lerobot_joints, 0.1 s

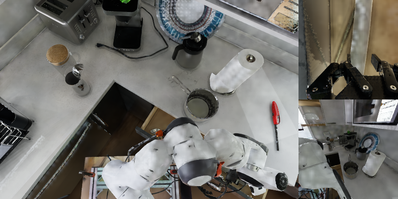R joints -45 37 -42 -115 42 126 8, 60 -549 -102, 11 16 -98, 85 -53 0, 50. Camera 85 -85 1015, 34 0 -94, -1 -100 0
{"j1.pos": -45.5, "j2.pos": 37.5, "j3.pos": -42.3, "j4.pos": -114.8, "j5.pos": 41.6, "j6.pos": 126.3, "j7.pos": 7.6, "grip.pos": 57}

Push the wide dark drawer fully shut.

{"j1.pos": -43.0, "j2.pos": 32.6, "j3.pos": -45.6, "j4.pos": -116.2, "j5.pos": 37.7, "j6.pos": 122.8, "j7.pos": 10.2, "grip.pos": 57}
